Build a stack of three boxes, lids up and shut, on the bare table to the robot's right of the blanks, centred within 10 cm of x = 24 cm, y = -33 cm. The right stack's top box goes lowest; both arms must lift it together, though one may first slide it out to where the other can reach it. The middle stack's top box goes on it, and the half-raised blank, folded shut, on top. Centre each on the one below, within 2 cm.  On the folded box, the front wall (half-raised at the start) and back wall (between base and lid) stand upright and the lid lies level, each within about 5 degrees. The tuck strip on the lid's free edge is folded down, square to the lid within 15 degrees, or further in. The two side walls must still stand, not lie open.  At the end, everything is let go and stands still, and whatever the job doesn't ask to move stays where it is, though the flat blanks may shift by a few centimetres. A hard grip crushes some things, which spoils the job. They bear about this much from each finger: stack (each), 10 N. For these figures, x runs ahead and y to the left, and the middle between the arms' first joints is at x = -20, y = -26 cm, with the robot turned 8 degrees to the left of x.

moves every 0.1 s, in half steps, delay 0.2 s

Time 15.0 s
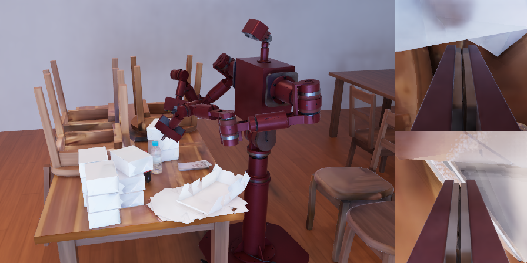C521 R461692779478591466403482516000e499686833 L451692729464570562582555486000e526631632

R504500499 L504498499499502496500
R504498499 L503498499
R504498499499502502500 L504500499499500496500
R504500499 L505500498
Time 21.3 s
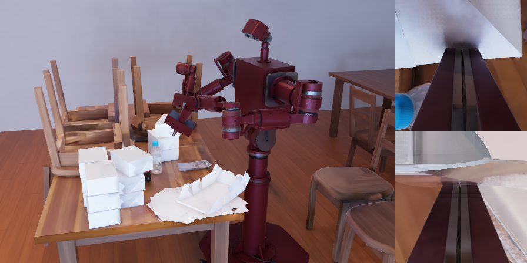C521 R475680758477592467403482518000e482675817 L467681715468573560585550484000e528616612

R513498477e486486486 L512496479
R509496482 L509498482
R509498482502500501500 L507500481497498501500
R511502476 L510500478
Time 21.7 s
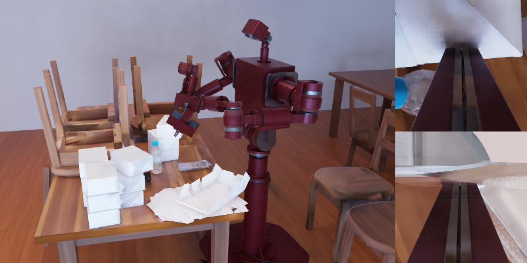C521 R477680754477592467403482518000e480673813 L469680711468574559585550484000e529614607

R509502480 L509500482497498501500
R507502481 L507502481496498501500
R509504476501500498500 L508504477
R507504481 L507504481497498501500
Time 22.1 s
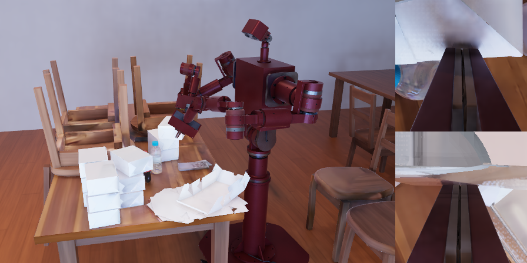C521 R479680749477592468403482517000e480672808 L471680706466575557585550484000e530613603

R505508480e496496492 L505506480496496501500
R504510476502500501500 L504510478
R504508482 L502508482497498501500
R504510482 L502508482496498501500
